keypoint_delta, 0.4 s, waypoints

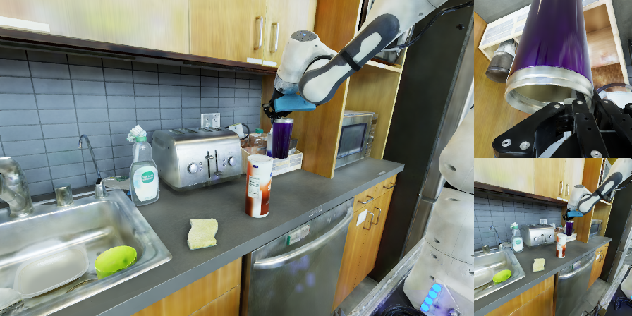R 154 106 923, -7 76 64, -98 7 -19, 10. Camera 494, 1 28 96, 100 -4 0

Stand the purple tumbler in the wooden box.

R436513582492502497511501500
